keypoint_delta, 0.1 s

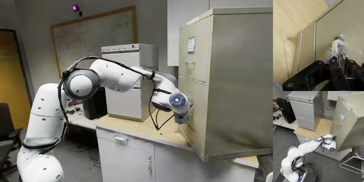R 288 363 872, 36 50 79, 75 -66 8, 12. Camera 590, -1 23 97, 100 5 0

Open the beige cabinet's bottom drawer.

R471505500508494500490510499
